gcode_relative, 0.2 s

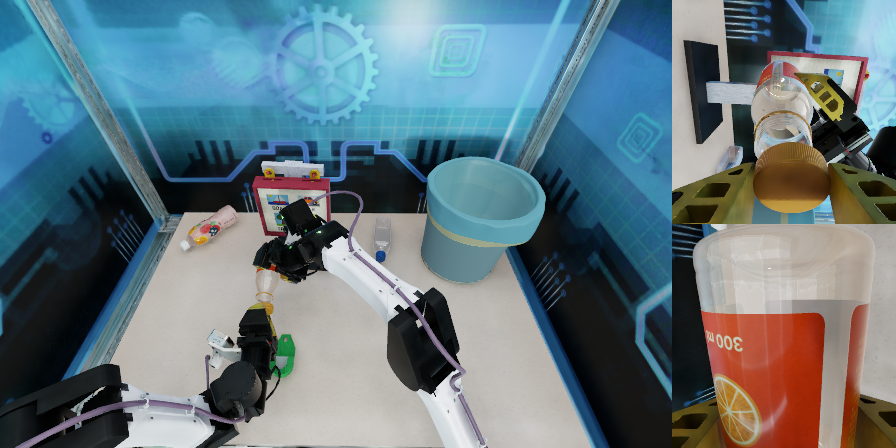R 412 117 172, 15 68 -71, 1 -72 -69, 53. L 297 110 178, 100 5 -1, 0 7 100, 38. Camera -42 -63 807, 69 3 -72, 2 -100 -1

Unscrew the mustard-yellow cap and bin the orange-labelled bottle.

T1 G91 G1 X-0.1 Y0.3 Z0.0 A0.0 B0.0 C0.0 S14.0
T2 G91 G1 X0.1 Y0.0 Z-0.3 A0.0 B0.0 C0.0 S0.0
